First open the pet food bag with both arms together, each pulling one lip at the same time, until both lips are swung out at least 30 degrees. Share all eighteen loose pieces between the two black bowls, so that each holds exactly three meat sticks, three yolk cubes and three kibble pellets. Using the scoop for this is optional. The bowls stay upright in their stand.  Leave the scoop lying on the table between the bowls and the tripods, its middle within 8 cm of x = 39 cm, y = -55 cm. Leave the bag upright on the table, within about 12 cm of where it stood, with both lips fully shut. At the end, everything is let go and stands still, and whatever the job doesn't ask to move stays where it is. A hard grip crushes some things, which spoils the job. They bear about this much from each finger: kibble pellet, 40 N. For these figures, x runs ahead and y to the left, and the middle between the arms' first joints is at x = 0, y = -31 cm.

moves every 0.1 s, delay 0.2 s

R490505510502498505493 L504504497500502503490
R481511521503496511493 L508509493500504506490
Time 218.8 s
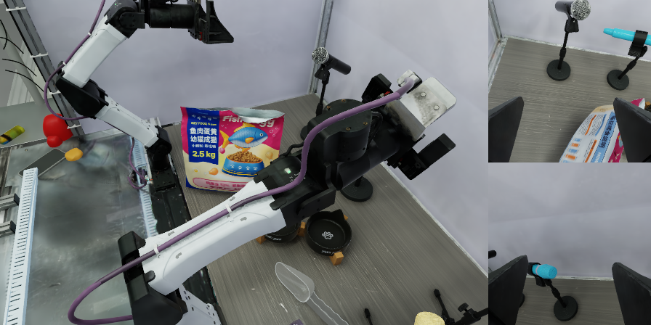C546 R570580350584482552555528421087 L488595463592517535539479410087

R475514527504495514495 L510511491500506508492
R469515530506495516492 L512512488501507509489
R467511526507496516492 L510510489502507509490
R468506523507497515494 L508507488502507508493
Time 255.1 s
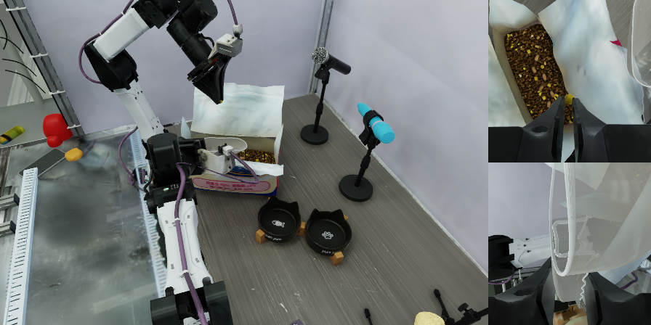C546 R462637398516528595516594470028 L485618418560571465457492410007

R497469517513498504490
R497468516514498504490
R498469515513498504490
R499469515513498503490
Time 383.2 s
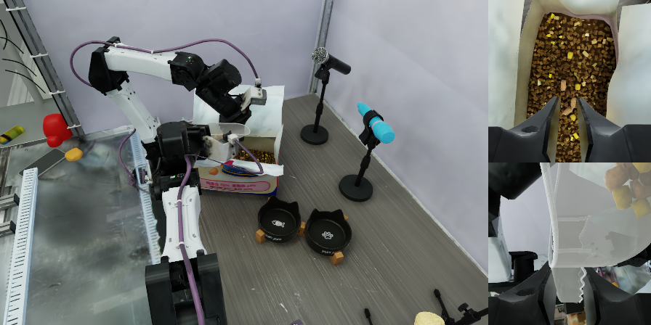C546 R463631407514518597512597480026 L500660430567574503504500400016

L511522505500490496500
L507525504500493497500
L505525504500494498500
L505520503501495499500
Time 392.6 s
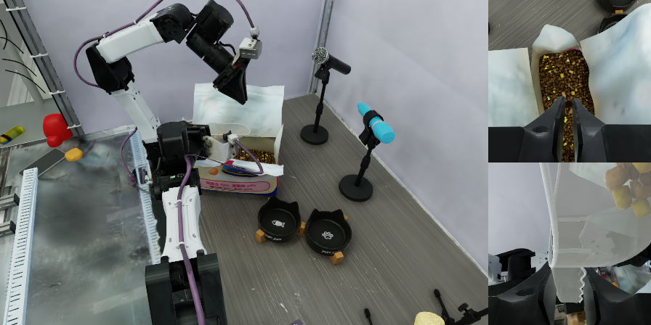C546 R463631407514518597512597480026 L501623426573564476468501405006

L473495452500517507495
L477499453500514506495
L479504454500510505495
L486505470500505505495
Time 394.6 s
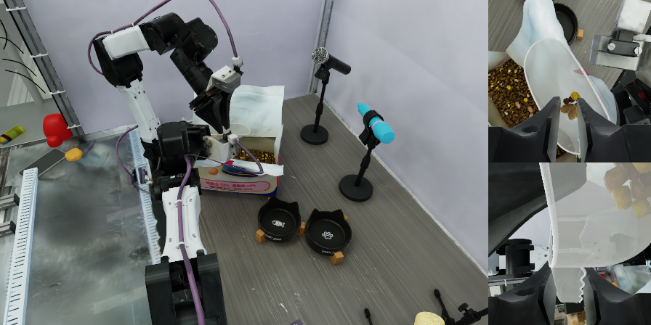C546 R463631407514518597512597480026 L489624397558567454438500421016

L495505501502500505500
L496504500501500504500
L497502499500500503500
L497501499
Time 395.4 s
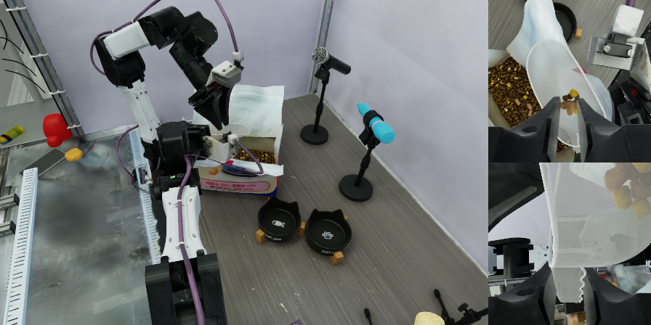C546 R463631407514518597512597480026 L488623398557569455439499421016

hold
hold
L502495513500497501500
L503490527500494503500
L503488532501493503500
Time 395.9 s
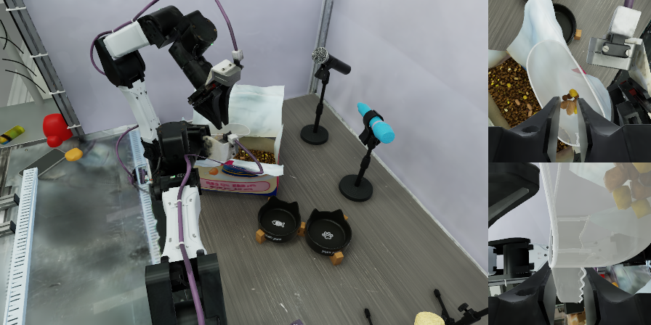C546 R463631407514518597512597480026 L488622398557569455439499421016

L502495540501492504500
L499505542502494506500
L498511546502494507500
R510498489 L496515542502493506500
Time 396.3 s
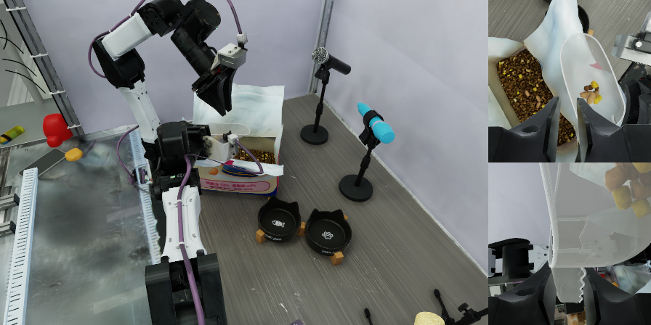C546 R463631407514518597512597480026 L490618407560569460448497415016

R520495478499498500490 L493520533502494506500
R528493467499497501490 L491526527502495506500
R522496470498497500490 L493523520502497506500
R516503469496495500490 L496522516502494506500
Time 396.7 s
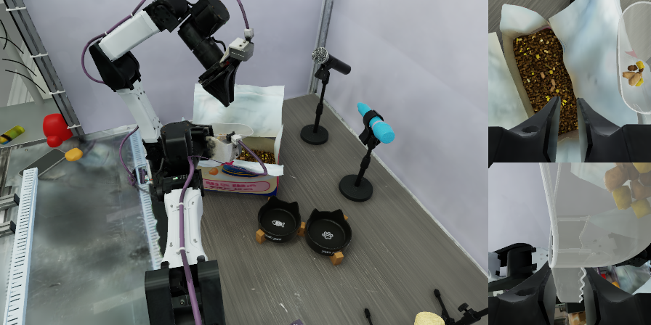C546 R467629405514517597511598481026 L491622420560573468459494409016

R514512471493493500490 L497522510502493506500
R519517467492492500490 L497526510502490508500
R516515472493494500490 L498521510502490506500
R512516471494491500490 L500521510502488505500
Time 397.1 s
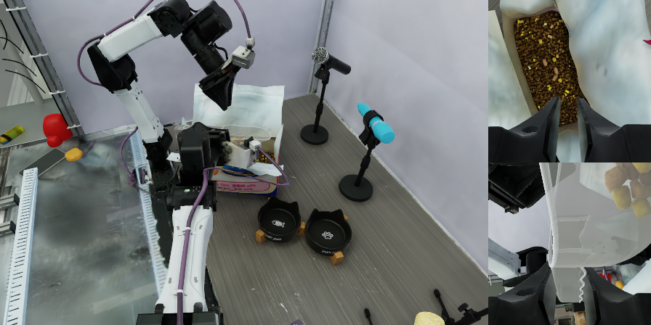C546 R476625395514515598509598483026 L489628424556578472464493407016

R510522472493489501490 L499524509502487505500
R516528468492489501490 L499529510502485506500
R512525474493491501490 L500523507502487504500
R505526475494488502490 L501524506502487504500
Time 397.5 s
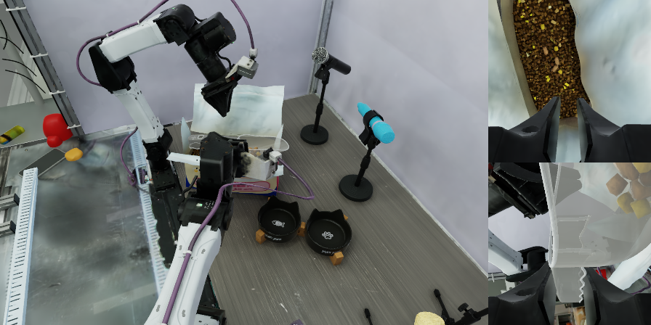C546 R486625387512517598509598482026 L488635426552583479474492404016

R504530476495486502490 L500526505503487504500
R511536472494487503490 L499533505503485506500
R507530477495489503490 L499527505503487504500
R502528478496486503490 L500527505503487504500
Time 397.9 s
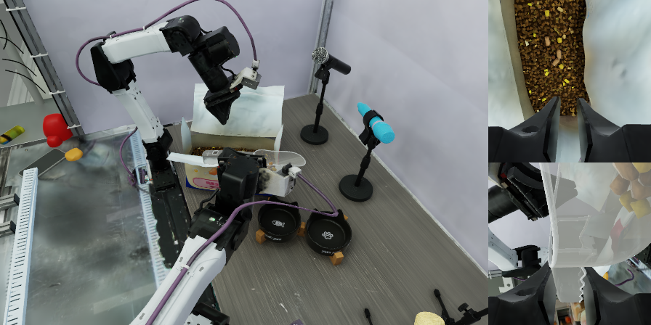C546 R494631379509521597508597478026 L488643427548587486486492401016

R500528478497484502490 L500528505503486504500
R508534475497485503490 L499533505503485505500
R506531480496488503490 L499528505503487504500
R503533484497486506490 L500530505503486505500
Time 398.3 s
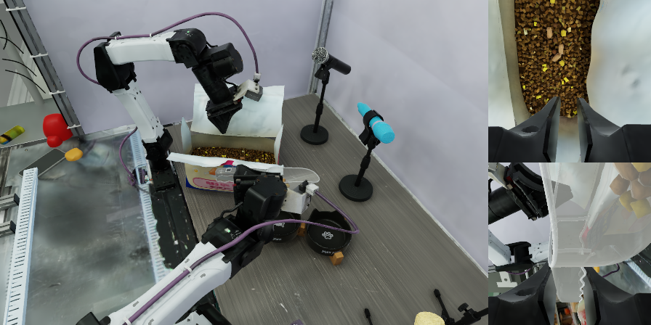C546 R501637371505524597507597476026 L487651427543590493497494400016

R503534486497485507490 L500533505503485506500
R508536484497486509490 L499539505504484508500
R509536488496489513490 L499546505504485507500
R503532494496489517490 L499548505504487505500
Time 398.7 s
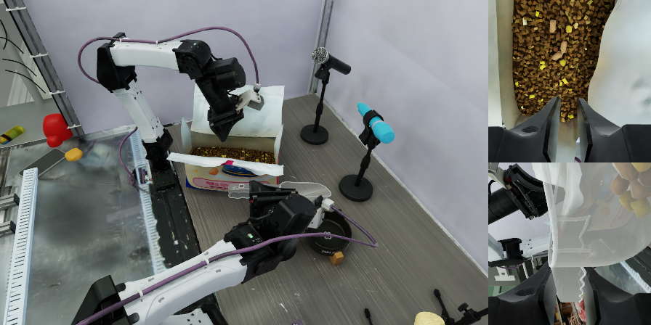C546 R508646367499527596505596473026 L486659427538592499510495401016

R498523498498490516490 L499546505503490503500
R502521504498492520490 L501531505503493501500
R506520509497494523490 L504517504502495500500
R510520514497495525490 L504508504502497499500
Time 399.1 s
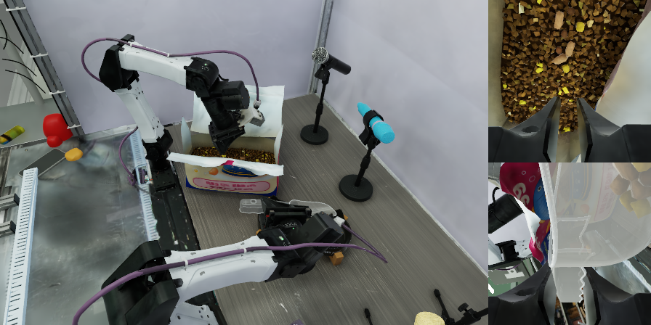C546 R513658365489533594491594466026 L484673427530595505520498402016

R512520517497496527490 L501506504503498500500
R514511516498496528490 L499506505503498500500
R514503515499496528490 L498506506503499501500
R514490512501496529490 L497506505503499501500
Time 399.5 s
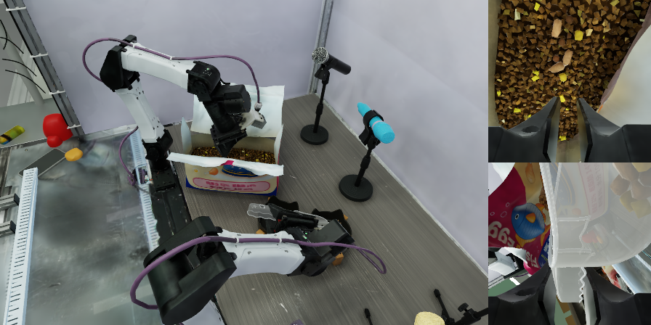C546 R518669368480537591470586458026 L486674427532595505523498403016

R511482507501497532490 L497505504
R509478503501498532490 L498503503
R508478500501498531490
R507479499501498529490
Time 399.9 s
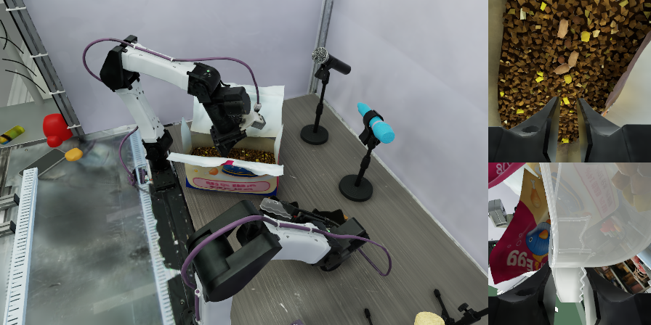C546 R525671373471534589454577456026 L485675428531595508524500403016

R507480499501498529490
R506480499501498527490
R507479499501499527490
R507478499502499526490
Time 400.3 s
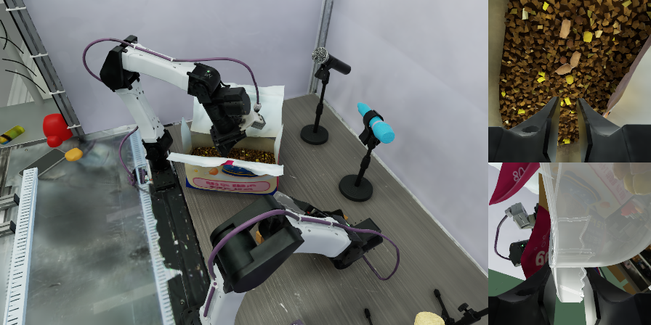C546 R530668374465530589440565454026 L485676428531595508524501403016

R507478499502499524490
R505479499502499522490
R503480499502500520490
R502481498503501519490
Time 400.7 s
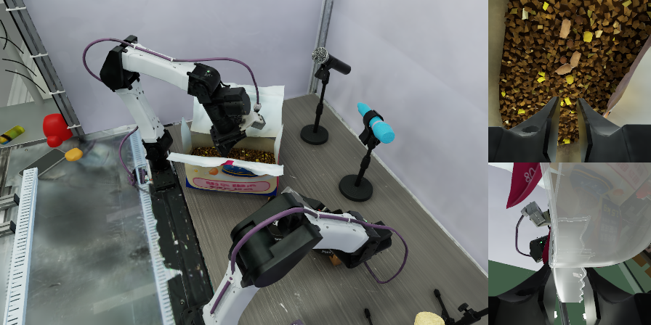C546 R535666374460526588431554452026 L485676428531595508524501403016

R503481499503501518490
R505482500503501517490
R506482500503501517490
R503483500503501515490
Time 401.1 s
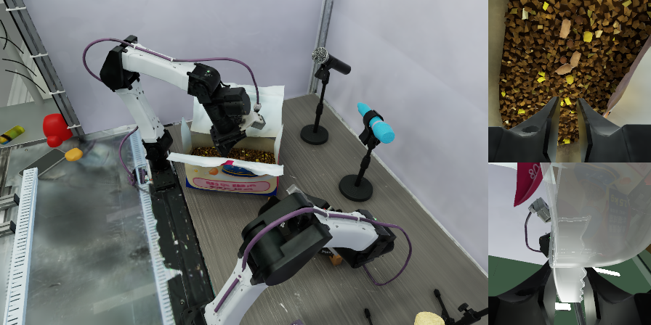C546 R537665374457523587426547451026 L485676428531595508524501403016

R500484499502502513490
R499485499502502511490
R499486500503502510490
R499486500503502510490
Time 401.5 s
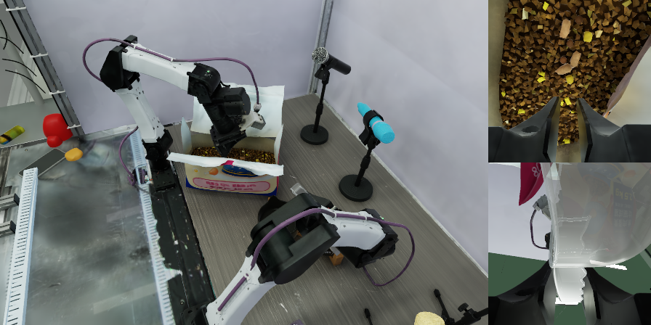C546 R538664374455521587425544451026 L485676428531595508524501403016

R499486500503502510490
R500488500502502509490
R500491500501502507490
R501495500500501505490
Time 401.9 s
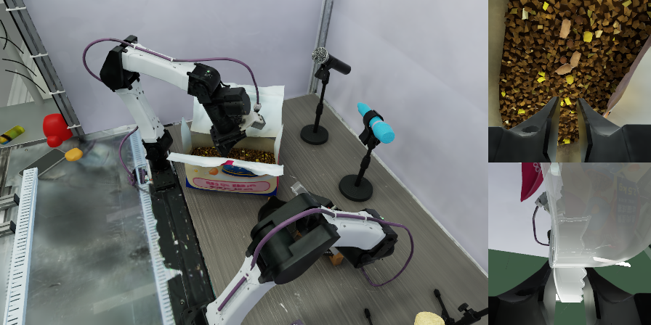C546 R537662374455518588423541452026 L485676428531595508524501403016

R500498500
hold
hold
hold
